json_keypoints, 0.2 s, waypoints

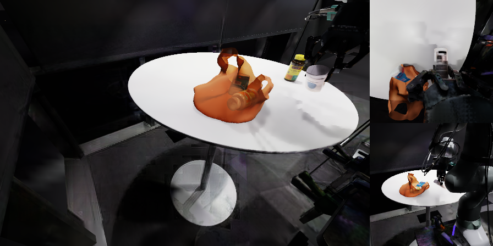R 430 -31 109, -3 17 -99, -100 -7 1, 43. Camera 289 524 253, 64 -44 -62, -54 -84 4
{"arm": {"points": [433.4, -51.4, 226.8, 462.0, -29.0, 108.1, 398.8, -33.5, 108.9]}}

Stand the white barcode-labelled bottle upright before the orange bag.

{"arm": {"points": [387.3, -46.4, 218.0, 398.6, 21.9, 119.3, 375.4, 21.1, 118.9]}}
